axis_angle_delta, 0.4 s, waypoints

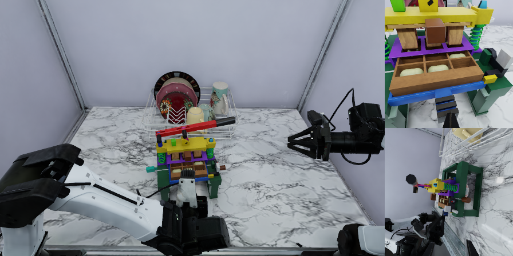R 257 -293 229, 34 88 -32, 16 -39 -91, 29. L 166 4 114, 94 -12 -31, -10 -99 7, 0. Camera -186 11 652, 77 -1 -64, 0 -100 2

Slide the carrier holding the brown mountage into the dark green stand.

right position: 0.0 0.0 0.0; gripper: 3.0
left position: 0.9 0.4 -0.1; rotation: -0.49 0.86 -0.15 1.8
